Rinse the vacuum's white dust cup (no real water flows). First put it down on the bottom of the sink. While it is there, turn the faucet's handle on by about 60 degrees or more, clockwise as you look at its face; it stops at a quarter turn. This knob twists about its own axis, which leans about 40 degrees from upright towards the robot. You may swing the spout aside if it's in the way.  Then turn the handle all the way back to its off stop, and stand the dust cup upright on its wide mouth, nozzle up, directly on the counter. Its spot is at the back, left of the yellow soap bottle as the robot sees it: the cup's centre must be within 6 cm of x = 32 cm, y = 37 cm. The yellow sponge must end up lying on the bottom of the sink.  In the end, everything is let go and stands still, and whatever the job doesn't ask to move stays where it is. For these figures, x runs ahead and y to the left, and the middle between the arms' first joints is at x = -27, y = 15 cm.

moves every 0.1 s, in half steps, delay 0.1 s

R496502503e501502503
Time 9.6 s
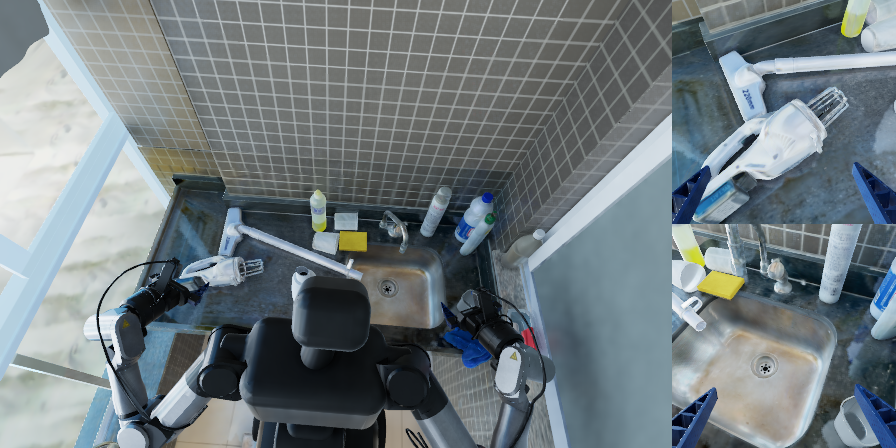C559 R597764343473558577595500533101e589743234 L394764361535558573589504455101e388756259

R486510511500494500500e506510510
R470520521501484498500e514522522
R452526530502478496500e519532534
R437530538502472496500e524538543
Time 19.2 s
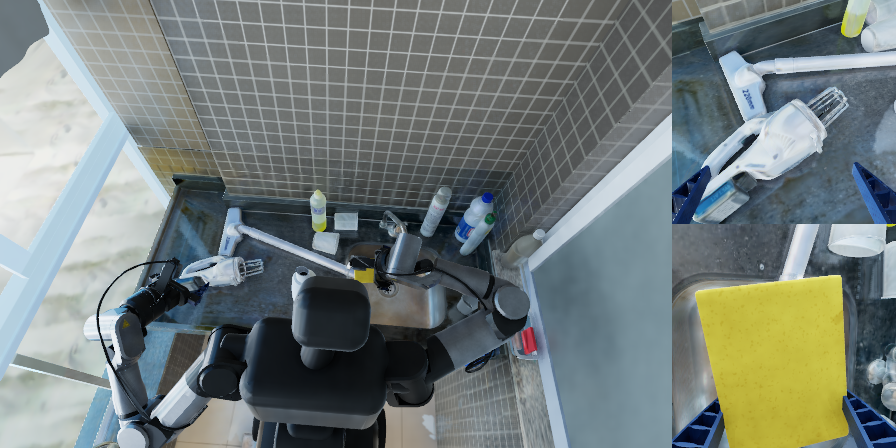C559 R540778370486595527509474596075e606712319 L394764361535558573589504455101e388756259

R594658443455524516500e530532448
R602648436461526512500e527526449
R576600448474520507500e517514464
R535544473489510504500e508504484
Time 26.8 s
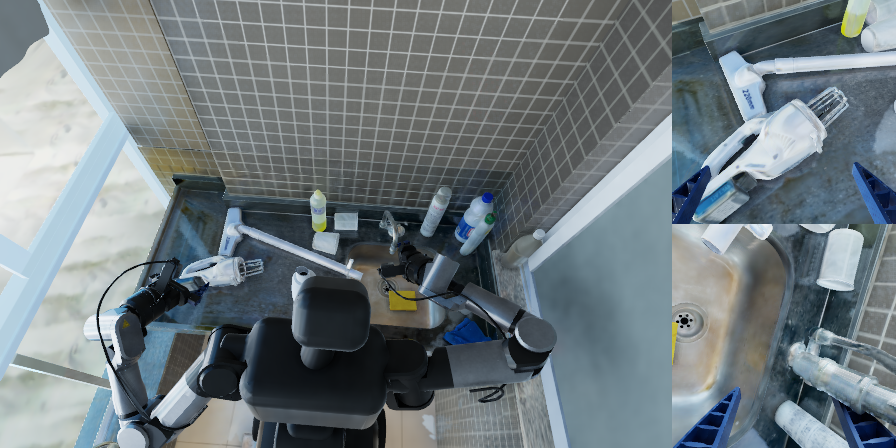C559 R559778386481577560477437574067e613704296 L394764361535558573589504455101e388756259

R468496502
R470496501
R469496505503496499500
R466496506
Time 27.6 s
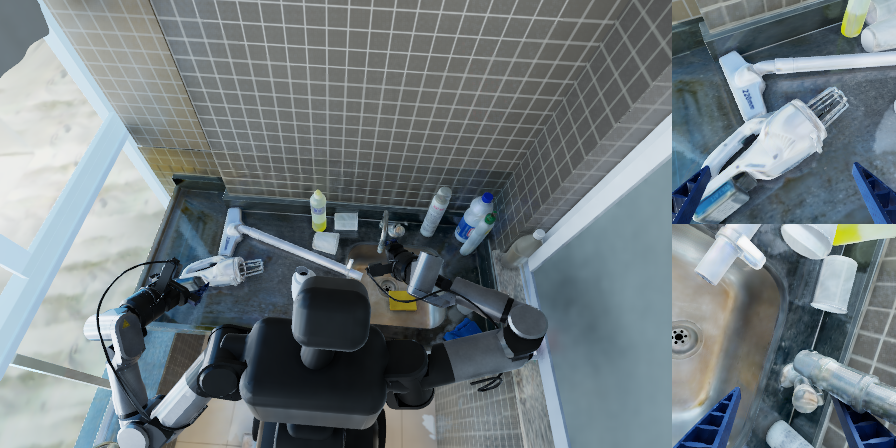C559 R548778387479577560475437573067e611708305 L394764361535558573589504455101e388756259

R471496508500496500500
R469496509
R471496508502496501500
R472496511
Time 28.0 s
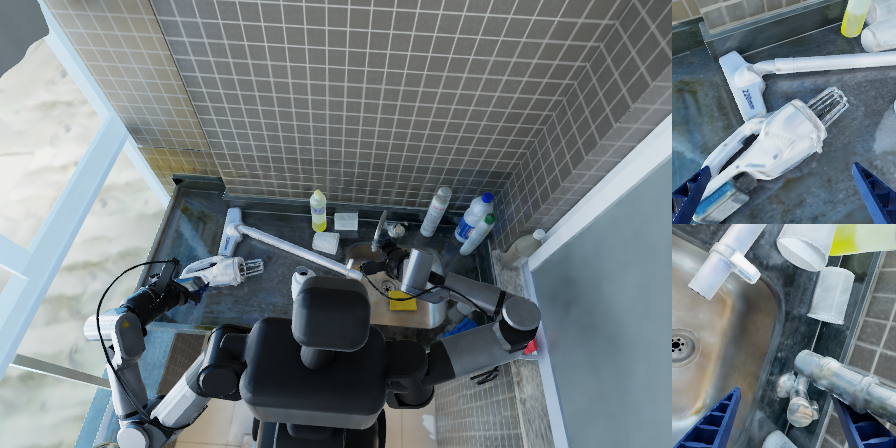C559 R544778389478578559474437573067e610710310 L394764361535558573589504455101e388756259

R472496513
R474494512502496501500
R473494514
R472496516502496501500
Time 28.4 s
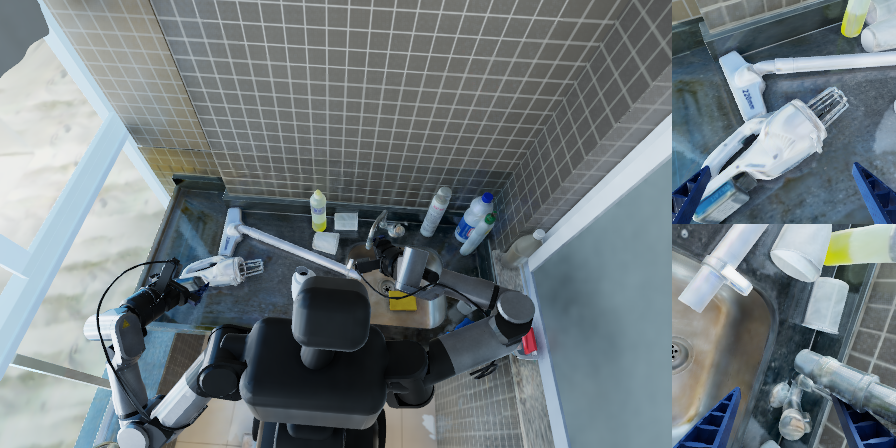C559 R539778391477577559473437573066e608711315 L394764361535558573589504455101e388756259

R473496514
R477496515
R473496518501496498500
R477496515
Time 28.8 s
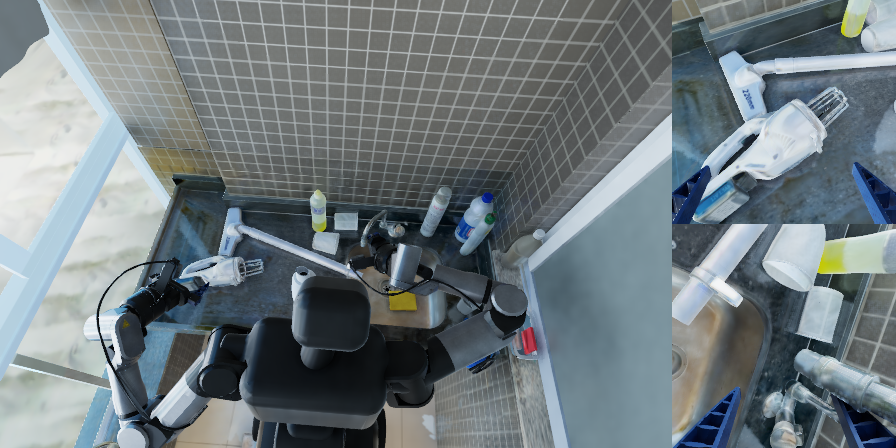C559 R534778394477577559472437572066e606713320 L394764361535558573589504455101e388756259

R475496515
R474496516
R477496515502496501500
R505482504505488494500
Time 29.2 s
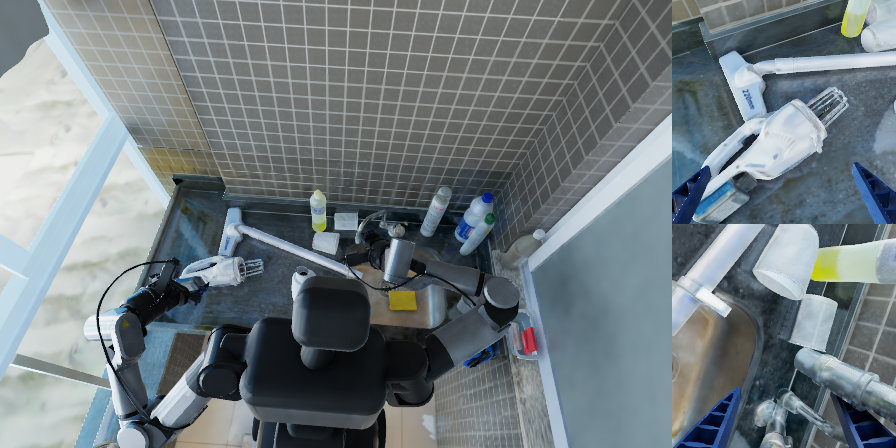C559 R531778396476577559471437572066e604714323 L394764361535558573589504455101e388756259

R529470494507480486500
R542462491509480482500
R540462491509482482500
R539462492509480482500
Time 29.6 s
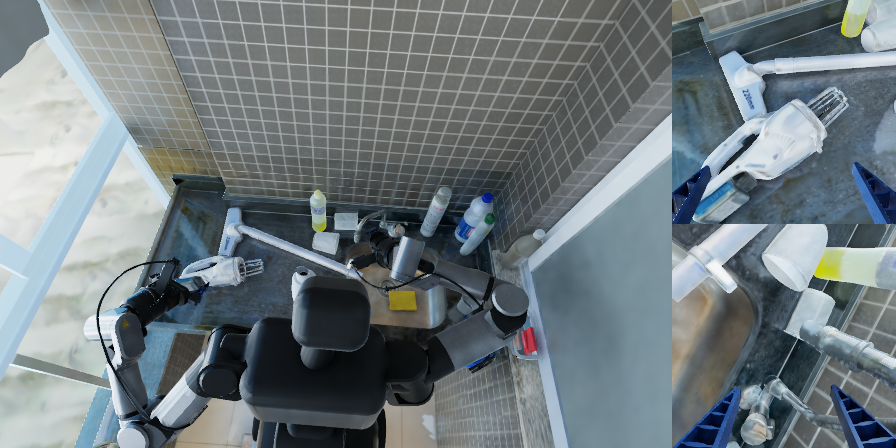C559 R537773395477577559455438564066e606710318 L394764361535558573589504455101e388756259

R539460492508480484500
R524474496506490492500
R506488501
R496498500
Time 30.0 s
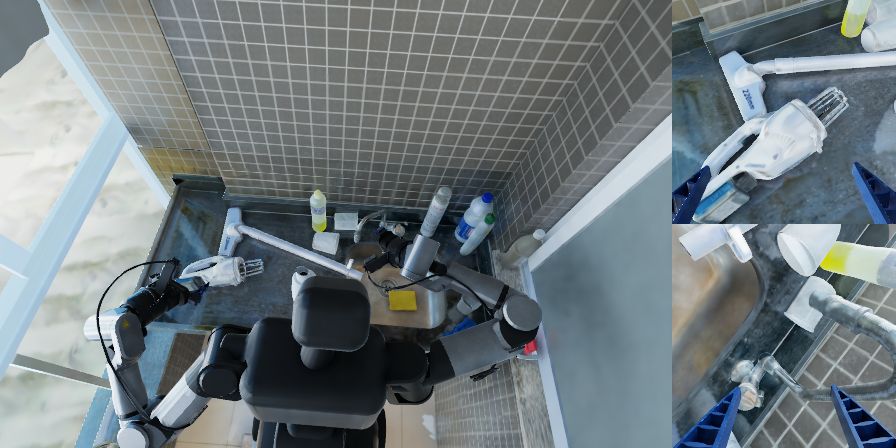C559 R543768394478577560443440556066e609706311 L394764361535558573589504455101e388756259

hold
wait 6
R509502504501498498500e501500498
R535512519504496491500e503502493
R575530534508496479500e507504486
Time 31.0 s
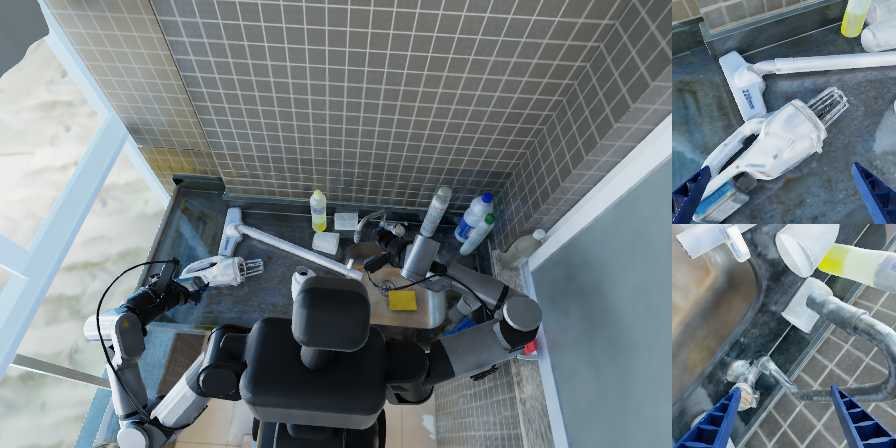C559 R544767395477576561441440553066e609706310 L394764361535558573589504455101e388756259

R608544539510492471500e510506478
R630554534509490464500e511506472
R648560525507490459500e512504470
R649562510503488457500e510504469
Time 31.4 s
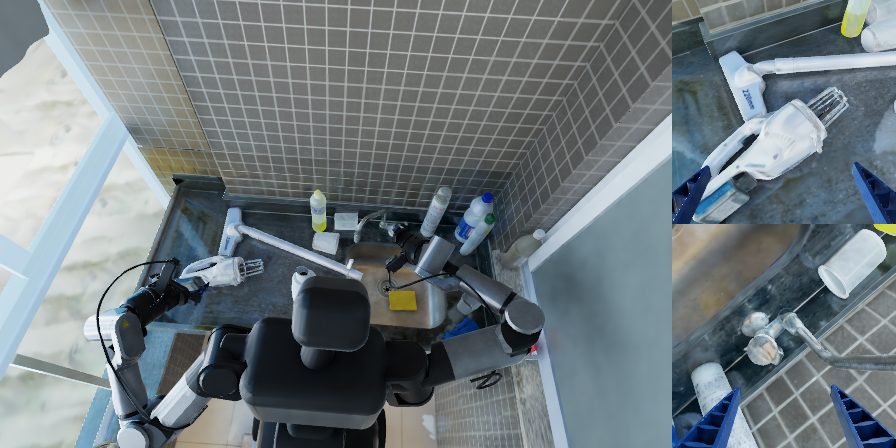C559 R569777404491575566421455541066e611707306 L394764361535558573589504455101e388756259

R639556498501490461500e510502471
R612546490500492469500e507502477
R571530490499494479500e504500487
R532514493497498492500e501500494
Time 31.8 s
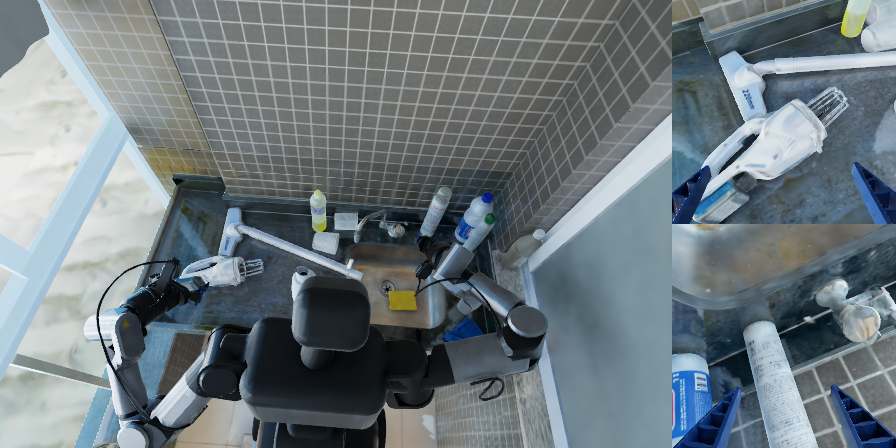C559 R590785403503574567410473534066e613707302 L394764361535558573589504455101e388756259

R510502498
R504500500
R504500500
hold
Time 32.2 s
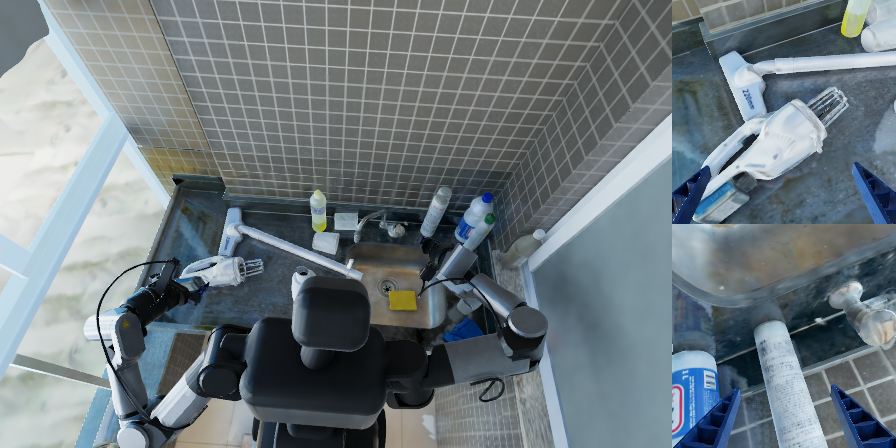C559 R592786403504575566409475534066e613707301 L394764361535558573589504455101e388757260

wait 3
L509500504501502498500e497502505
L533500518500510496500e491508522
L568500533502522492500e482516547
L602498543501532489500e478522569
L627494546501540489500e475522588
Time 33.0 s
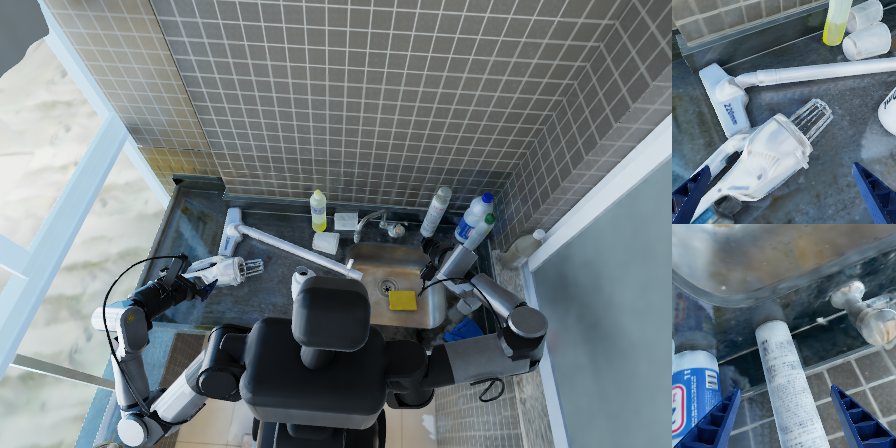C559 R592786403504575566409475534066e613707301 L404765365544556570584500446101e386759266

L644488541502548492500e474516603
L651484527500550496500e477508611
L652482512498552499500e483498618
L644484497497552505500e486488620
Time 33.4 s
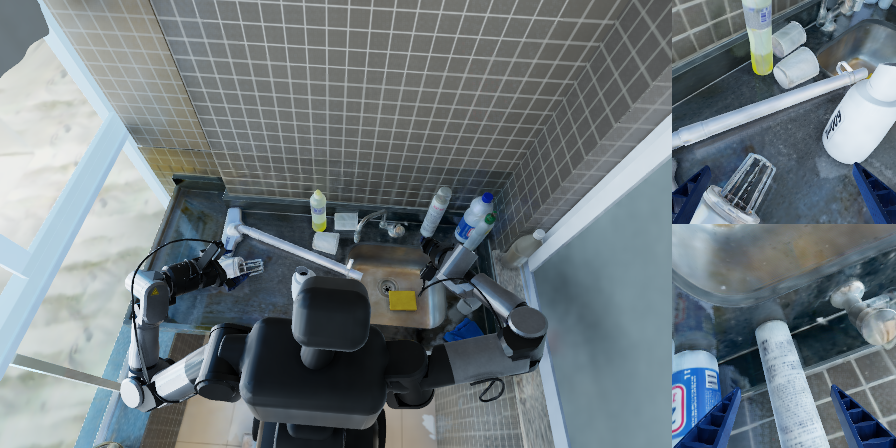C559 R592786403504575566409475534066e613707301 L433762372568554550562495422101e381761286

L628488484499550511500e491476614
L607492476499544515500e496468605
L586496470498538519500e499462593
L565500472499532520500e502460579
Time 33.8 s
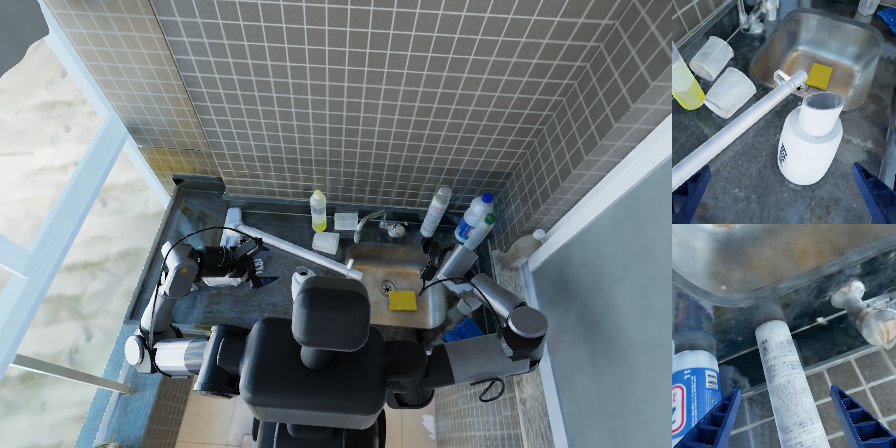C559 R592786403504575566409475534066e613707301 L458760369576560525534497406101e380757308

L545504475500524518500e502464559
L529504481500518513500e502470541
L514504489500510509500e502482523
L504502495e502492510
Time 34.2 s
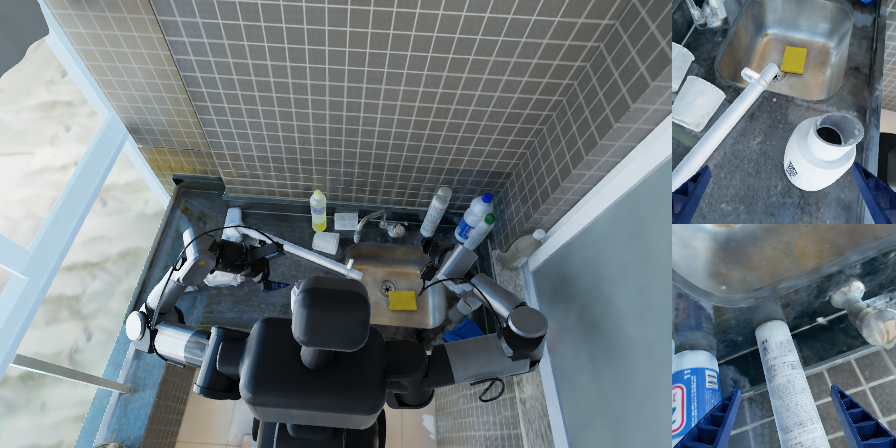C559 R592786403504575566409475534066e613707301 L467761365572568513519499402101e380750319

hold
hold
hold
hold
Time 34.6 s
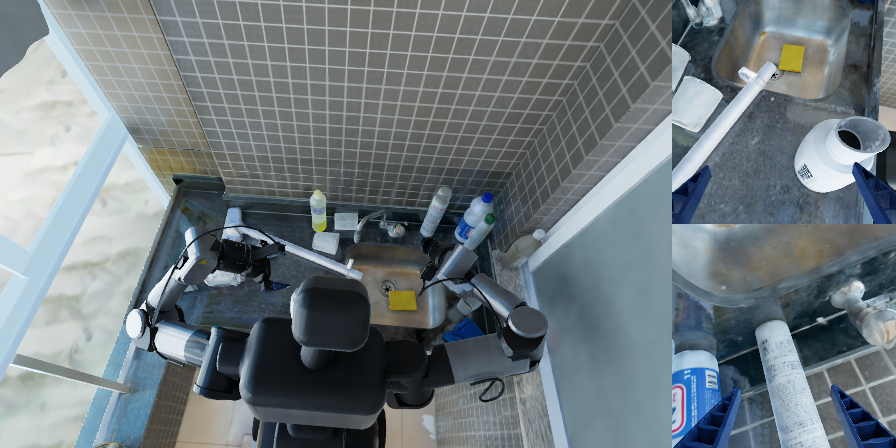C559 R592786403504575566409475534066e613707301 L467761364571569513518499402101e380749320

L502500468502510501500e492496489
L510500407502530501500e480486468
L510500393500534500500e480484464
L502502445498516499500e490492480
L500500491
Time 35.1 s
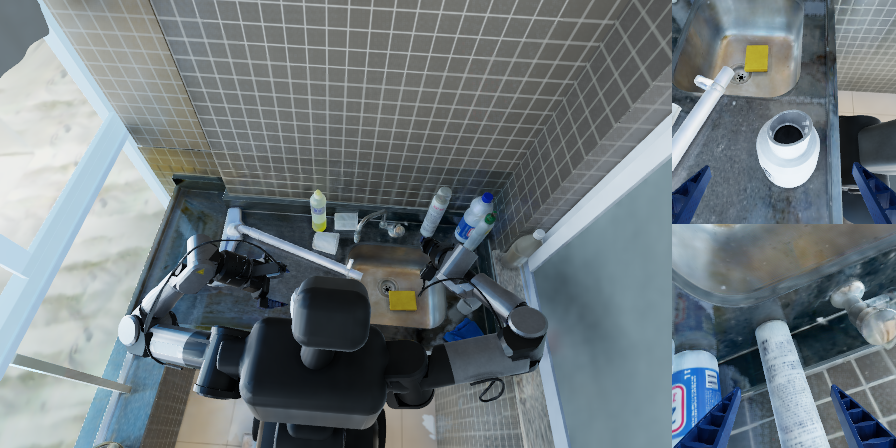C559 R592786403504575566409475534066e613707301 L468761348572569500500500400101e378747316

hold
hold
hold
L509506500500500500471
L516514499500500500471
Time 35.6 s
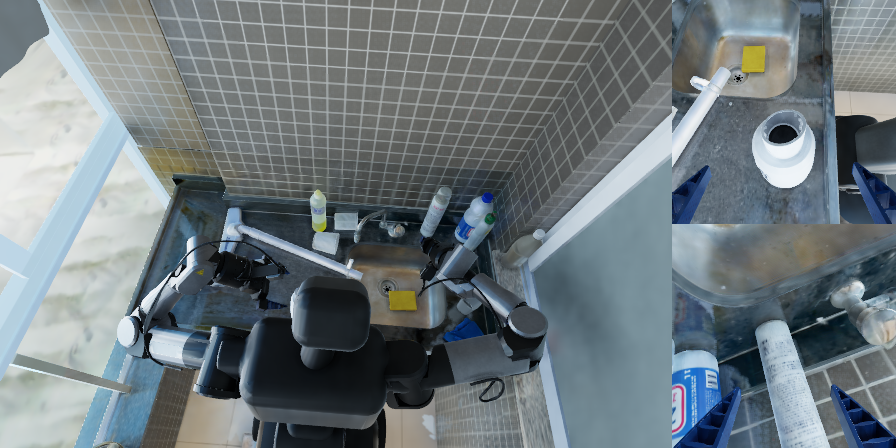C559 R592786403504575566409475534066e613707301 L469762349572569500500500400089e377746315

L519518498500500500484e486472491
L519518498e484462488
L513524495
L517522497
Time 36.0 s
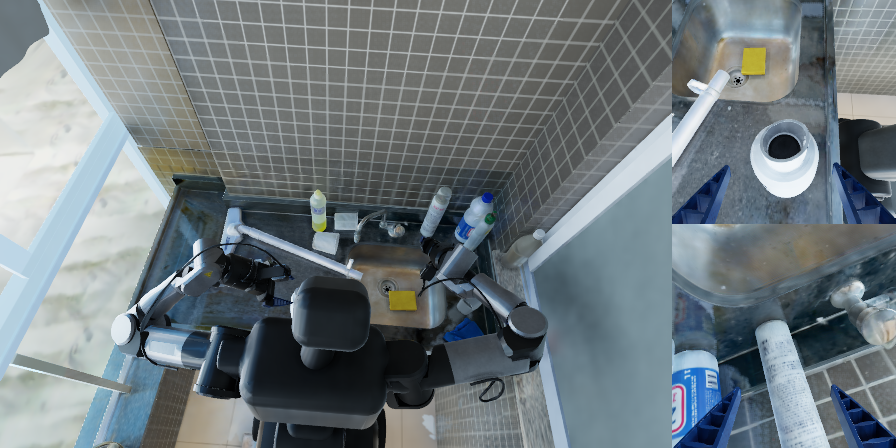C559 R592786403504575566409475534066e613707301 L472765348572569500501500400073e376743314

L519520498e495478502
L521518499e495476502
L516522499
L519520498
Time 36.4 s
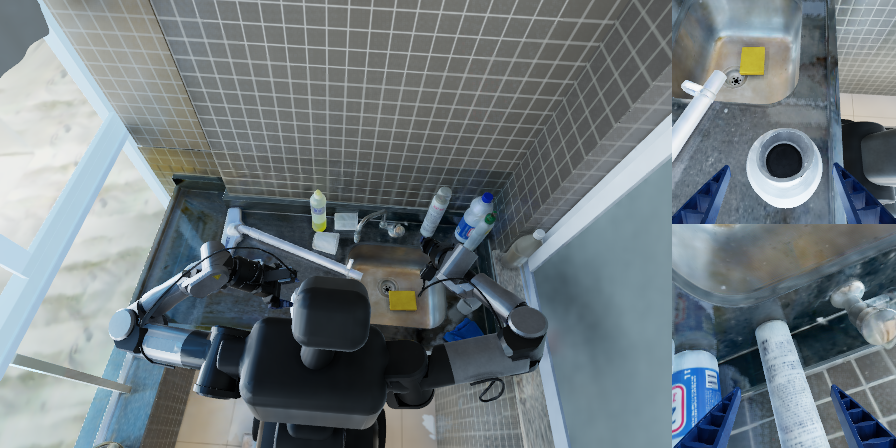C559 R592786403504575566409475534066e613707301 L476769349572569500501500400073e375740315

L517516497
L517514497
L517512497
L517512497
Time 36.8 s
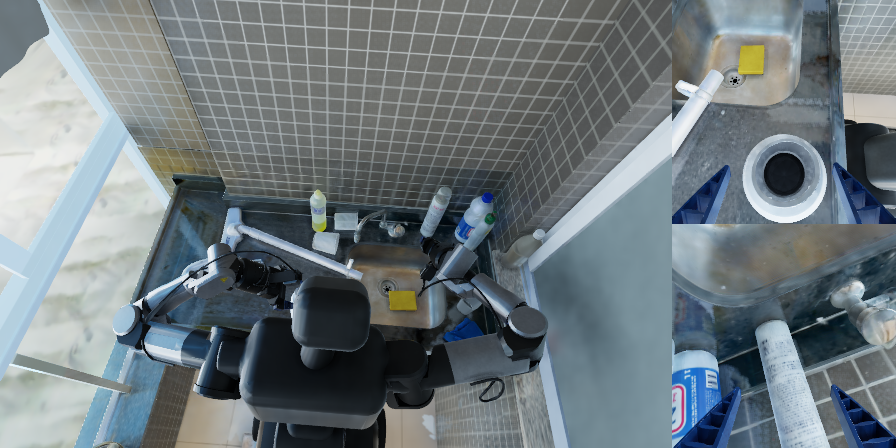C559 R592786403504575566409475534066e613707301 L479773348572569500501500400073e376741317

L510506498501500498460
L505500498500500500460
L503500499500500500474
L500500500502500501490
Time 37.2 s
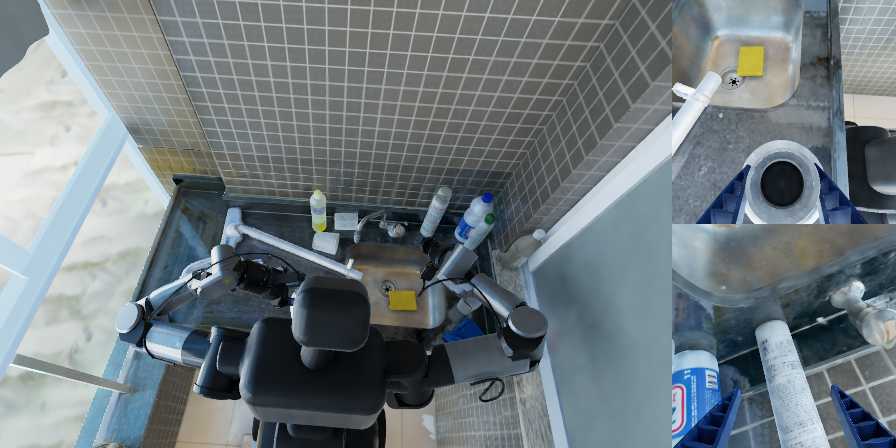C559 R592786403504575566409475534066e613707301 L481774348572569500501500400042e377742318

L500500500500500500490
L500500500500500500490
L502460501
L502420501
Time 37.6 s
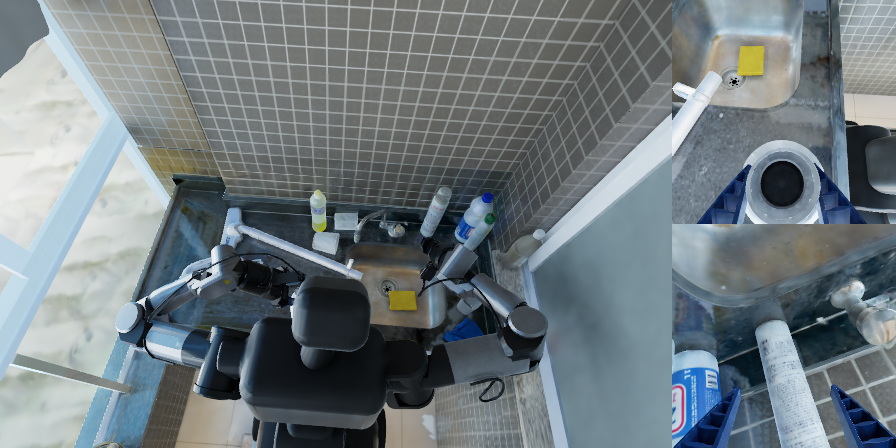C559 R592786403504575566409475534066e613707301 L481773348572569500501499400042e377741319

L517404511
L530408512
L545416513
L552420516e542438569
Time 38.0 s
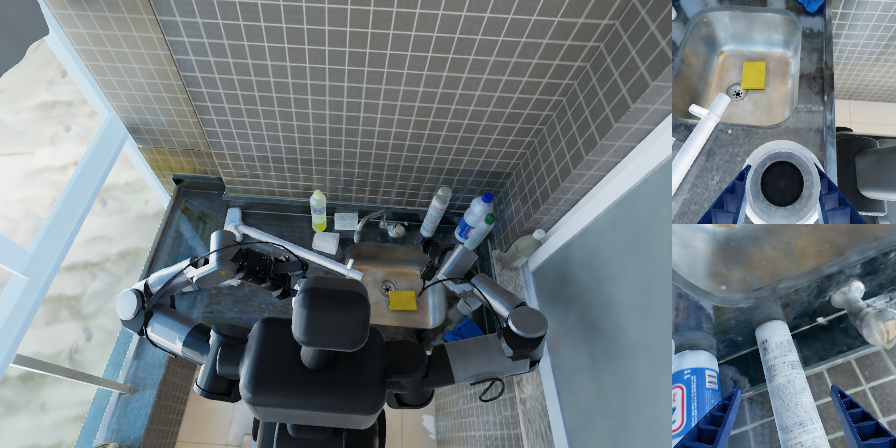C559 R592786403504575566409475534066e613707301 L486753350572570500502499400042e381731330

L534452508e525458539
L512482503
hold
hold
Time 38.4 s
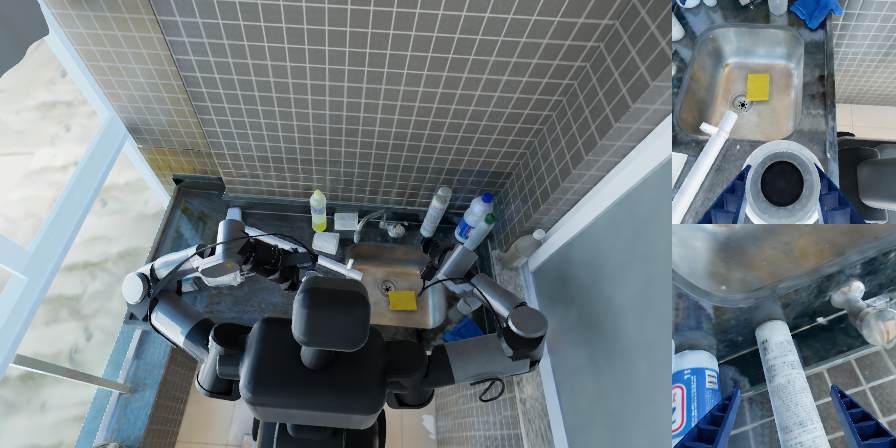C559 R592786403504575566409475534066e613707301 L490747351572569500500500400042e385725337

hold
L506500505499498497490e503502504
L527498518497494496490e517508519
L557500534495488493490e541512544
L586500542493486492490e563512562
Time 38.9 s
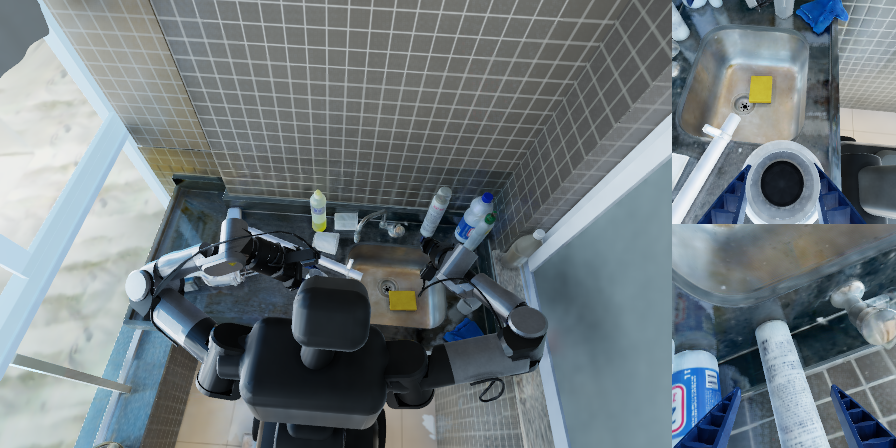C559 R592786403504575566409475534066e613707301 L494747354573568502505498400042e388726340

L607508541492486494490e585508572
L625516532495488497490e602498574
L631526519497490501490e613486568
L631534506502492505490e620476556
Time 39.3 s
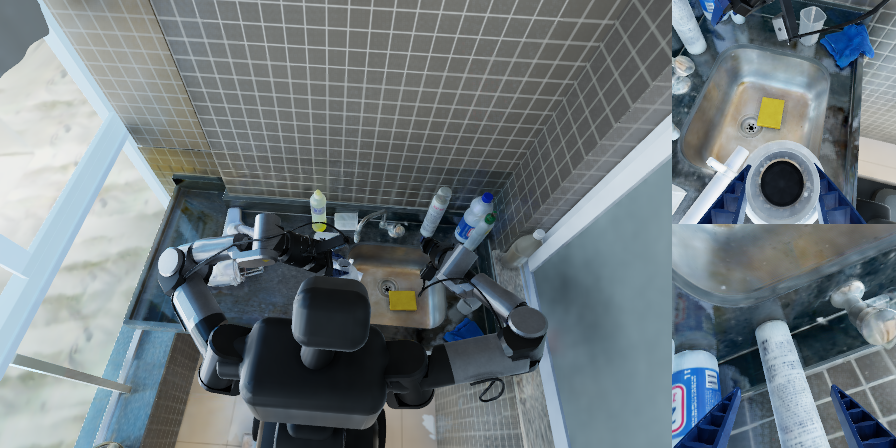C559 R592786403504575566409475534066e613707301 L517750362575566508517492402042e405727353

L620540496507494508490e615470543
L601538489510496507490e602470527
L576532490511498505490e579474516
L546520493509500504490e548482506
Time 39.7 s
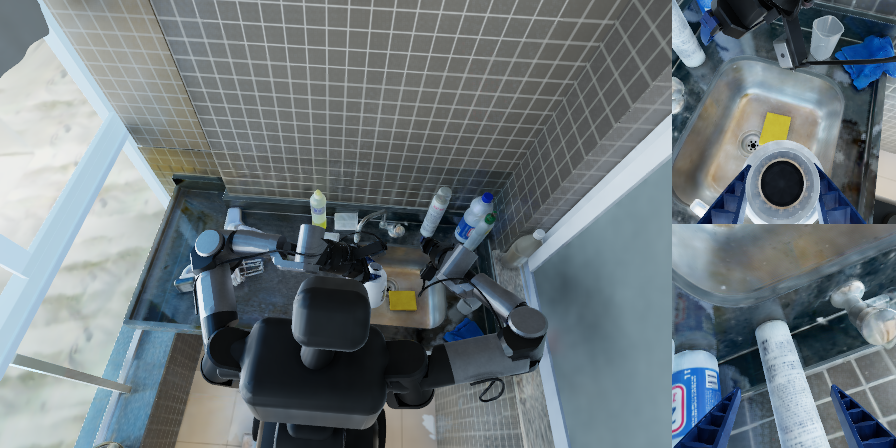C559 R592786403504575566409475534066e613707301 L539758362571569515523497403042e426722362

L517506497e521492503
L504500500
hold
hold
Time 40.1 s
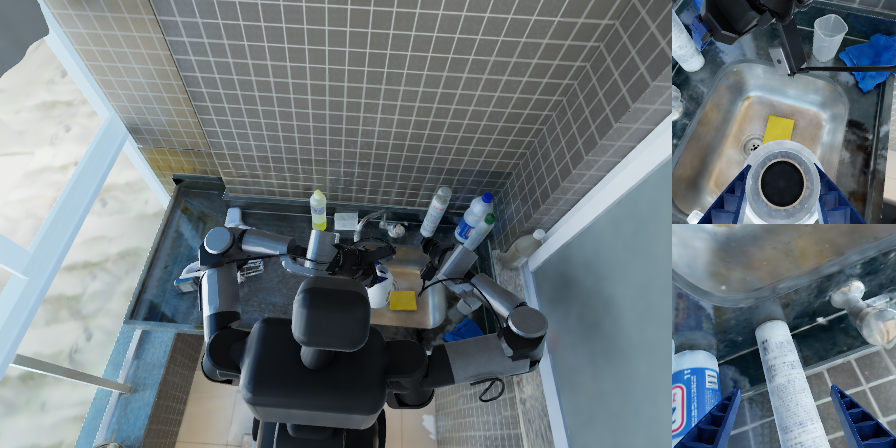C559 R592786403504575566409475534066e613707301 L543759362570569517523500403042e431721362

hold
L504514506498500499490e500514500
L509552522497498496490e500544500
L513606537497494496490e501582498
L510656538496494500490e501612489
L504686520e501626476
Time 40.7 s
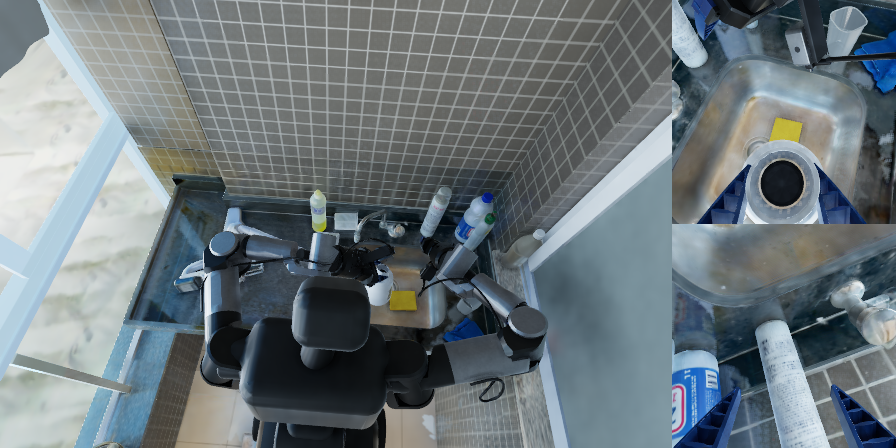C559 R592786403504575566409475534066e613707301 L545778370571568519526500403042e431735361

L496696494496500503490e496628462
L493682468498504504490e498616454
L494644457499506502490e499590455
L495588464e500556469
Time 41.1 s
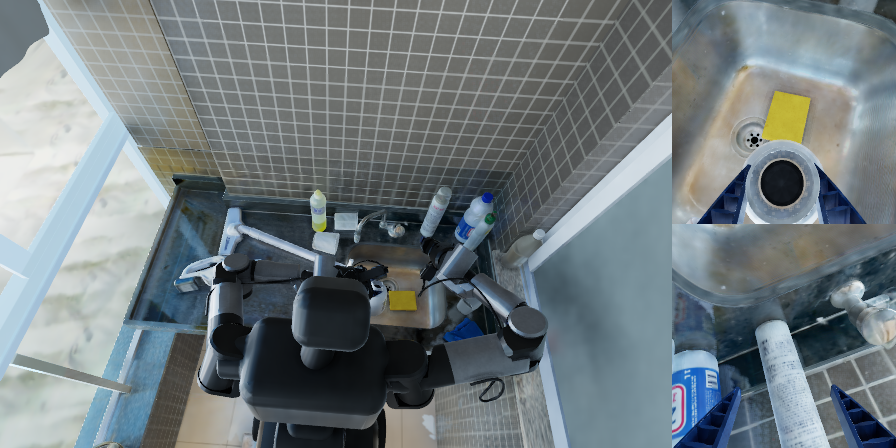C559 R592786403504575566409475534066e613707301 L545814367570569518524500403042e431755355

L498534481e500522487
L503504493
L505498498
L504498497
